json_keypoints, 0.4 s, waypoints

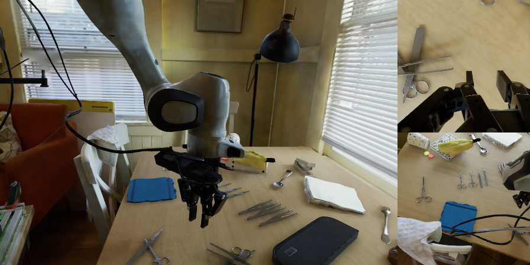R 495 -111 64, -7 -2 -100, -40 91 1, 30. Camera 252 -579 432, 43 86 -27, 90 -44 3
{"arm": {"points": [503.5, -108.9, 184.0, 505.5, -134.5, 64.1, 485.1, -88.4, 64.5]}}

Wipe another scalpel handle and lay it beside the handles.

{"arm": {"points": [341.4, -106.2, 180.8, 356.0, -126.8, 60.8, 326.3, -85.7, 60.9]}}
